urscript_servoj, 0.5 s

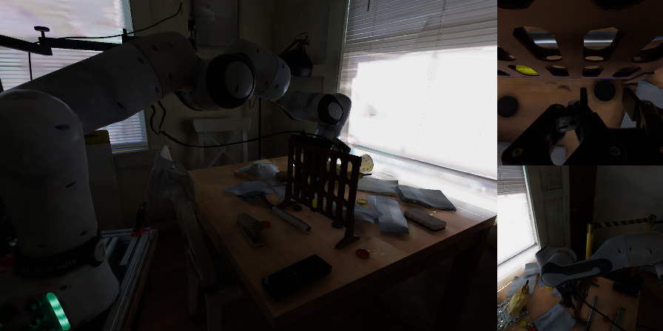R joints 33 66 -8 -47 7 85 3, 573 326 65, -42 -21 -88, -41 91 -2, 45. Camera 260 -430 422, 15 94 -31, 99 -16 0
servoj([0.5711, 1.1450, -0.1377, -0.8266, 0.1207, 1.4770, 0.0552])
rq_move(123)

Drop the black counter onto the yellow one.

servoj([0.5632, 1.2157, -0.1254, -0.7578, 0.1378, 1.4554, 0.0709])
rq_move(122)
